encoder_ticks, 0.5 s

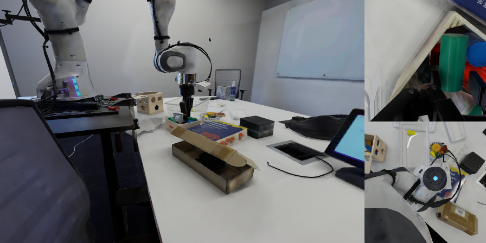R joints -14 41 3 -134 -10 175 -139, 475 -66 76, 2 2 -100, -69 -72 -3, 37. Camera 143 -812 315, 36 88 -31, 93 -38 0
1887,2510,2088,528,1939,4041,462,37

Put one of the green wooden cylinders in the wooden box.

1899,2538,2080,547,1945,4052,474,38
